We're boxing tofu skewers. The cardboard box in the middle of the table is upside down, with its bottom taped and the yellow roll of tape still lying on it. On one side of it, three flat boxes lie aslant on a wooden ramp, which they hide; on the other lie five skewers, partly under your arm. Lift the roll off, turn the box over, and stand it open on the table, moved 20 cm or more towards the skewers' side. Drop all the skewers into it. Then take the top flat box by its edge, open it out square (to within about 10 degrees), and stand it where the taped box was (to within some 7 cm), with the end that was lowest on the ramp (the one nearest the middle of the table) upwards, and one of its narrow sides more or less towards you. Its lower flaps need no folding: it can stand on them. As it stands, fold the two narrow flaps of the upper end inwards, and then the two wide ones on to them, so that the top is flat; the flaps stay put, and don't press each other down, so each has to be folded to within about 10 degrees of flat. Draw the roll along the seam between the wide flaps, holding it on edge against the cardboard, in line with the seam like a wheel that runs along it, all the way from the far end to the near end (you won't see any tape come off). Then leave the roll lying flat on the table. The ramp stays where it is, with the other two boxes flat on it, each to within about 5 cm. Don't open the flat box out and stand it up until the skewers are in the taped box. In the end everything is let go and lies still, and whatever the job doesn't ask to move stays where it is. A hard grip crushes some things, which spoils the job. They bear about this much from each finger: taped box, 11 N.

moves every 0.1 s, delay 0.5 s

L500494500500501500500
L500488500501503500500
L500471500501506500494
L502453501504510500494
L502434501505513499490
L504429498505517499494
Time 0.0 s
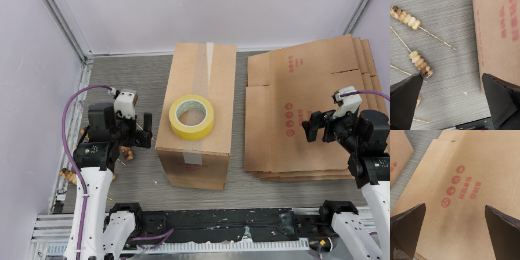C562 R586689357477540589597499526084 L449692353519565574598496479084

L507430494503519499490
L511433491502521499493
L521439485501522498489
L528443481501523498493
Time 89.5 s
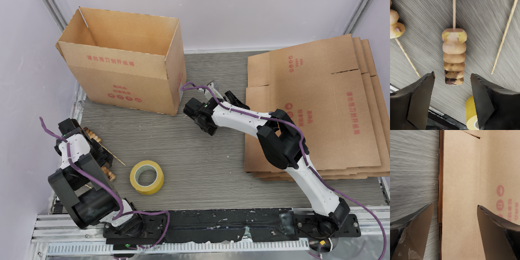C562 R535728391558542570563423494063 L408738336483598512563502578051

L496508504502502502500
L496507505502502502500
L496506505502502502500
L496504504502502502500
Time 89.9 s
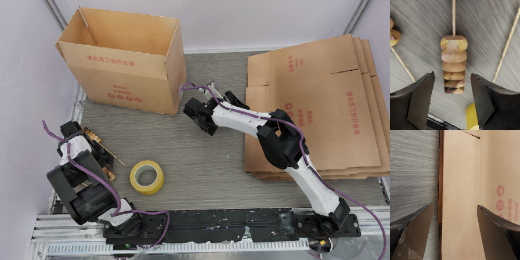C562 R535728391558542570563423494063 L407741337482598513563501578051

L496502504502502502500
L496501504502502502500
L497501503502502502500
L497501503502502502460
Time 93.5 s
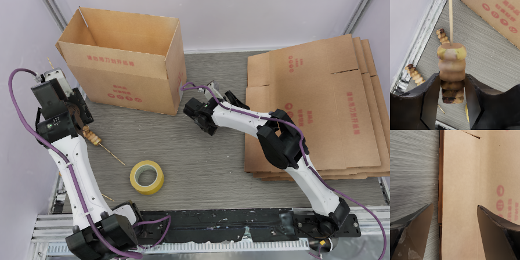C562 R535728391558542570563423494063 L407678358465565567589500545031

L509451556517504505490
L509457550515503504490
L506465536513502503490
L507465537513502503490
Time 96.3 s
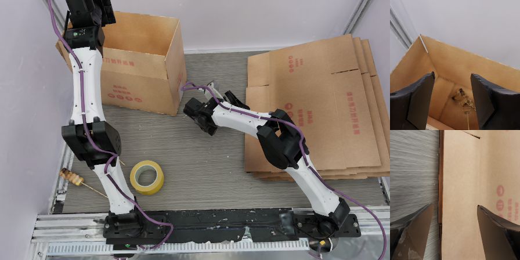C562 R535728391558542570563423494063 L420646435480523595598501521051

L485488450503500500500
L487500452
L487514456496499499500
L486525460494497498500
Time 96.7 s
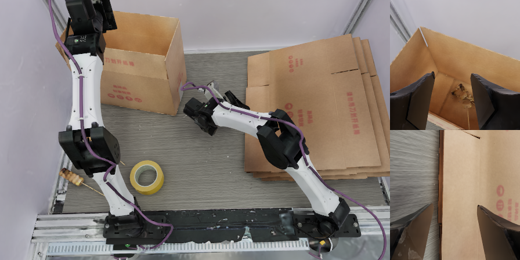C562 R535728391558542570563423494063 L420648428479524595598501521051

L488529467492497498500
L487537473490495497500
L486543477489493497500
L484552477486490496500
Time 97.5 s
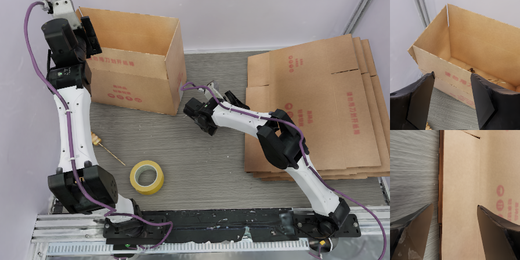C562 R535728391558542570563423494063 L412649405473525593596500527051

L485543476487490495500
L485545475487489494500
L485545474487489494500
L483555472485487492500
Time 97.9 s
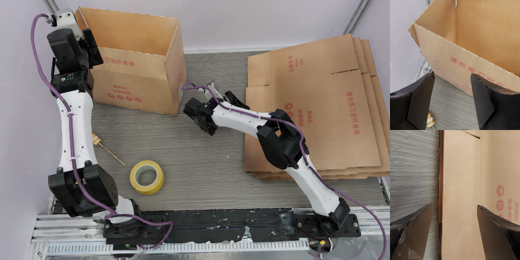C562 R535728391558542570563423494063 L409659402468533589594500534051

L486546475487490493500
L486547475487489493500
L486550475486489492500
L484560472484487491500
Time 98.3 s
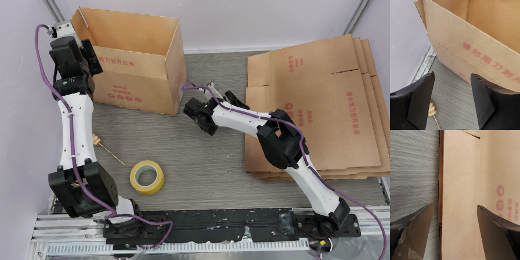C562 R535728391558542570563423494063 L405669399462541583591500542051

L486553476485489492500
L486557475485489492500
L487559474484489491500
L485564471483487490500
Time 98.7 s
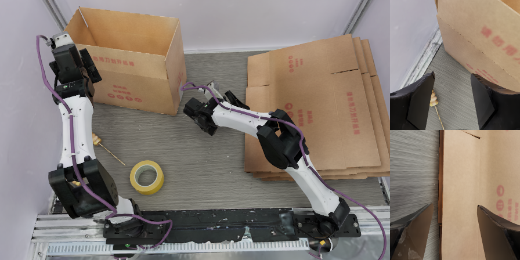C562 R535728391558542570563423494063 L402678395457549576587499550051

L487554475486489491500
L488555473485489490500
L489556471485489490500
L487561469485488489500
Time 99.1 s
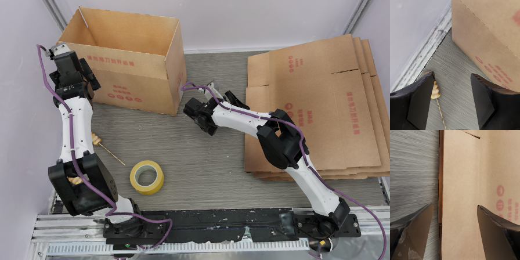C562 R535728391558542570563423494063 L398686392454555569583499556051

L491555471485490490500
L492551471486490490500
L494544474488491491500
L494543473488491491500
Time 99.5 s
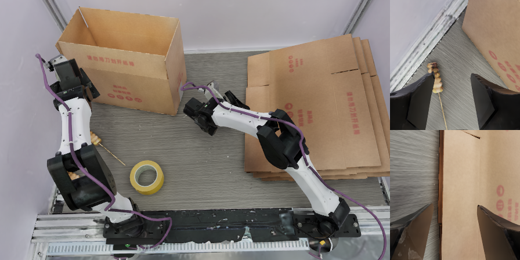C562 R535728391558542570563423494063 L394698388451564560576498564051

L495543472488492491500
L497540474489493492500
L499535475490494493500
L500531477490495493500
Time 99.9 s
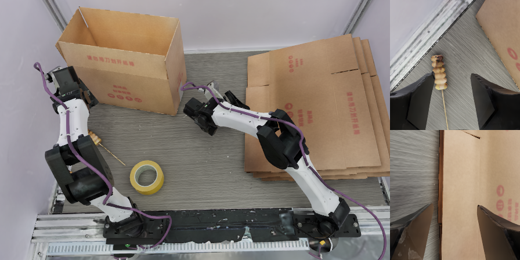C562 R535728391558542570563423494063 L390709385451571551571498571051

L500529479491495493500
L500529479491495493500
L500528479491495494500
L501527479491496494500
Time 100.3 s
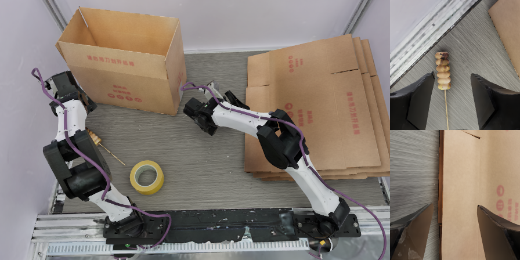C562 R535728391558542570563423494063 L388715382452575545566498575051

L502525479491496494500
L502523479492497494500
L503521480492497495500
L503520480492498495500
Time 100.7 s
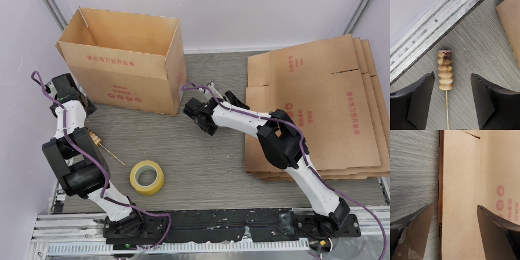C562 R535728391558542570563423494063 L387719381452577542564498577051

L504520481492498495500
L504520481492498495500
L505519482493498495500
L505514485494499496500
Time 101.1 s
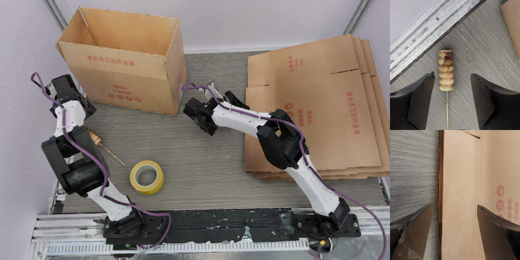C562 R535728391558542570563423494063 L386720381452578540563498578051

L504507492497500498500
L502501498
hold
hold
hold
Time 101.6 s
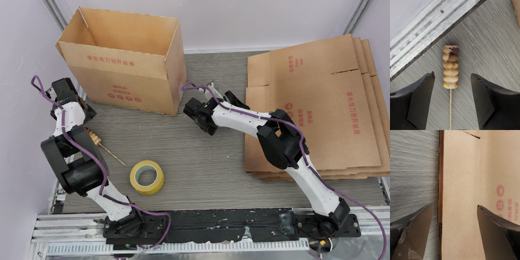C562 R535728391558542570563423494063 L386724378453581536561500579051

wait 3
L499498501
L499498501
L499498501
L499498501
L501503499499500499500
L503509498498500498500
L506519495497501496500
L509529491495501494500
L507526493496501494500
L504527497497500496500
L501523501
L500521502
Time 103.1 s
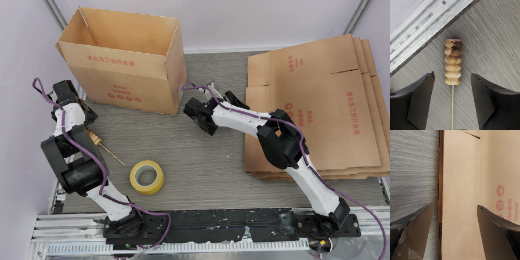C562 R535728391558542570563423494063 L388726375456583533561501579051

L499520502
L498517504
L498514506
L498513505
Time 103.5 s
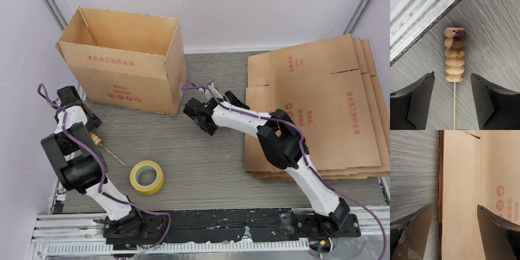C562 R535728391558542570563423494063 L390734372461587530562501579051

L498510504
L498510504
L499511504
L499510503
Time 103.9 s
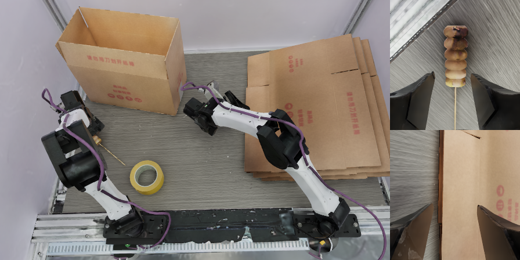C562 R535728391558542570563423494063 L391739371461587529562502579051

L500510502
L499508502
L499506502
L499506502
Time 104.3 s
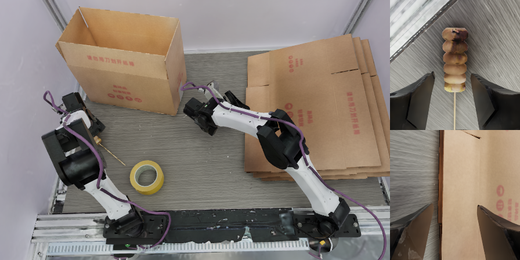C562 R535728391558542570563423494063 L390741372461587530562501579051

L500505502
L500505502
L500505501500500499460
L500505501499500499460
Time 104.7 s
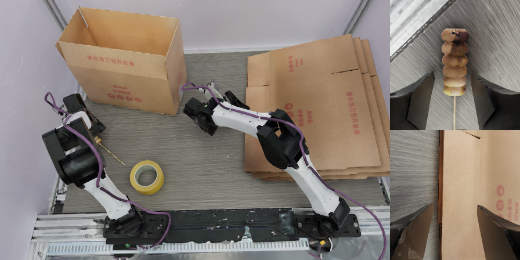C562 R535728391558542570563423494063 L390743372460587530562501579051

L500504501499500499472
L500503501500500499481
L499503501500499499481
L499502501500500499481
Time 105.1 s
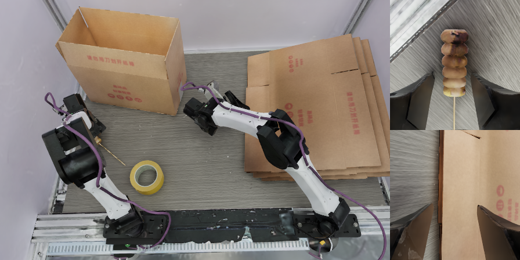C562 R535728391558542570563423494063 L390743372460587530562501579046

L499502500
L499502500
L499502500
L499502500
L499502500
L499502500
L499502500
L499502500
L499502500
L499502500
L499502500
L499502500
L499502500
L500496500
L501490500
L503475500500499500490
L505460501
L509446504505496500490
L513434508510494501490
L517428509516491500490
L520427511520489500490
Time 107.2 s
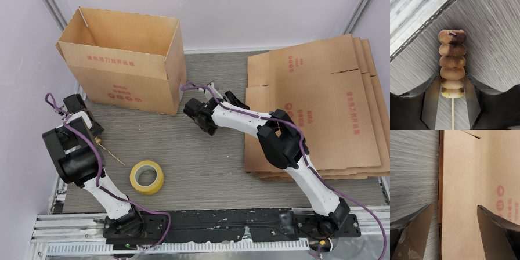C562 R535728391558542570563423494063 L390744372461587530562501579031

L520430512522487498490
L521433512523487496490
L521434512523487494490
L522433513524488493490
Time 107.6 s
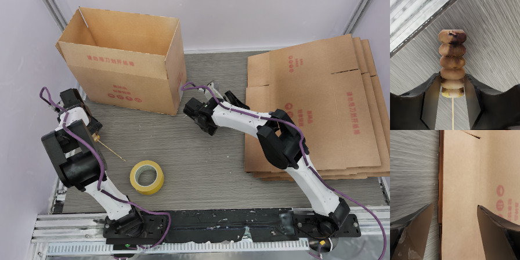C562 R535728391558542570563423494063 L392735373462587530558497581031

L523432513525488492490
L524431513526489491490
L524431512526490490490
L524430512526490488490
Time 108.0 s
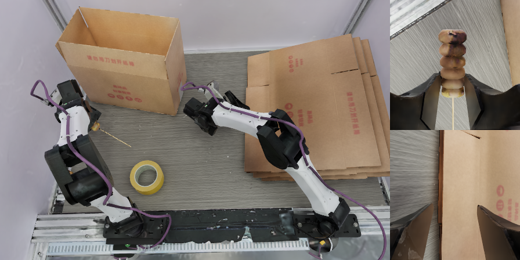C562 R535728391558542570563423494063 L396719376459582541548481586031

L524428512526491487490
L525427511526492486490
L526425509525493485490
L527424508525494485490
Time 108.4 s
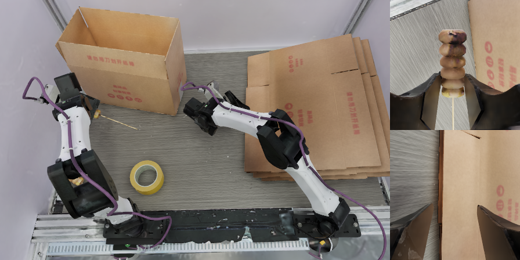C562 R535728391558542570563423494063 L401705380459575552535460585031

L527422507524495484490
L528423506524496483490
L528424504523497481490
L528425503522497480490
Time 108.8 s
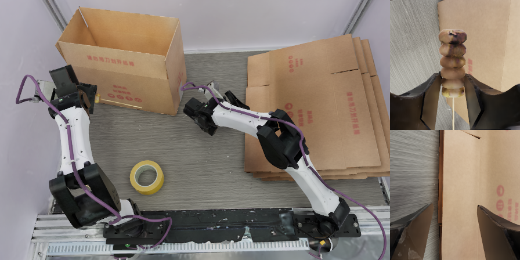C562 R535728391558542570563423494063 L406689385462567563520439577031

L527430510521498481490
L525435518519499482490
L519453530515500485490
L513470538510501487490
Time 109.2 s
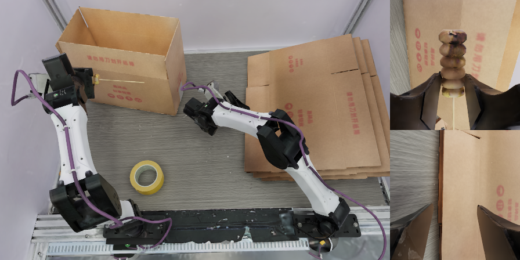C562 R535728391558542570563423494063 L411672390467559574504423563031

L509480540508501490490
L508480541508501492490
L508474540510501494490
L508469539512501496490
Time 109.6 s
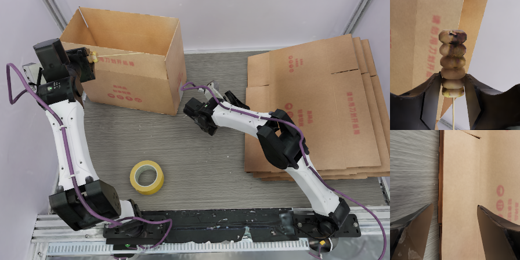C562 R535728391558542570563423494063 L416654395473549583488413547031

L507472540511502498490
L507475538510502499490
L507477533509502500490
L508479528508502501490
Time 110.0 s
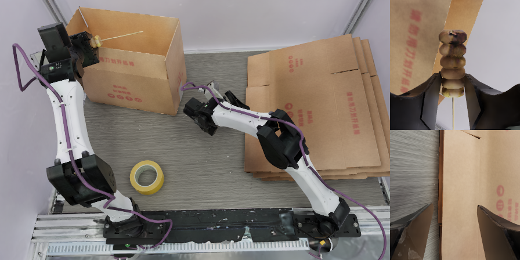C562 R535728391558542570563423494063 L416655409477551583477414546031

L508478522507501502490
L508475518508501502490
L507476514507501502490
L506479509506501502490
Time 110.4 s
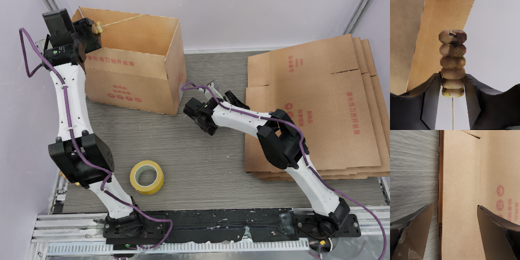C562 R535728391558542570563423494063 L416654423479549585473414543031

L506478507506501502490
L507479505505501502490
L507479505505501502490
L508479505505501502490
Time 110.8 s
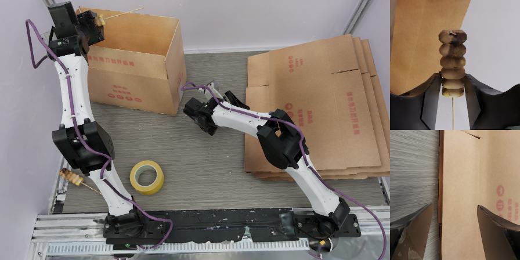C562 R535728391558542570563423494063 L416655431481547586472413542031

L508482504504501502490
L508483501503501502490
L508482499503500502529
L507482496503500502529
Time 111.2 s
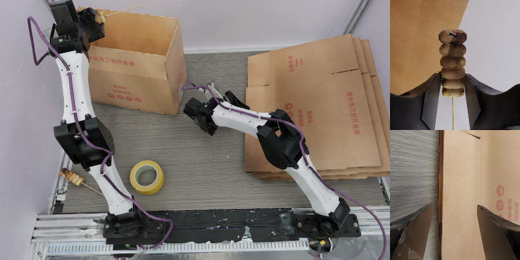C562 R535728391558542570563423494063 L415656435481546587472413540031

L507481495504500502526
L507481495504501502500
L507481495503501502500
L507481495503501502500
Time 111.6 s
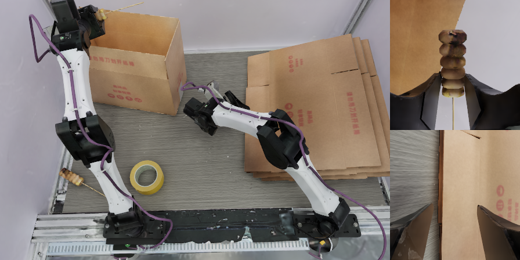C562 R535728391558542570563423494063 L416656437481545587472412540032

L505482495503500502500
L502486495503500502500
L500491495
L500491495
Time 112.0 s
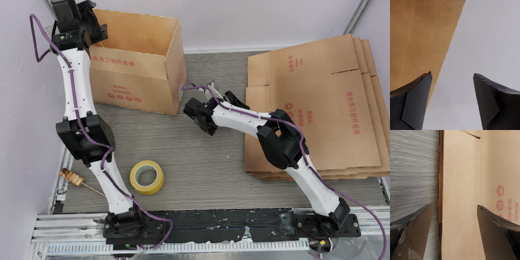C562 R535728391558542570563423494063 L416656438481546587472413540059

L500492496
L500496497
hold
L499505501
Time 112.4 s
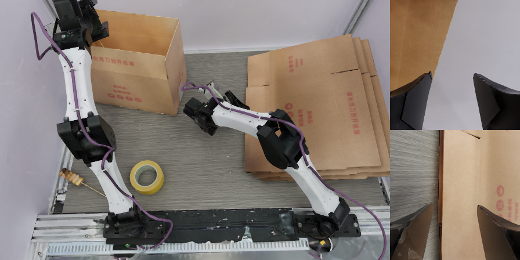C562 R535728391558542570563423494063 L417653438481544588473412538059

L499506502
L499504502
L500502502
L500501502
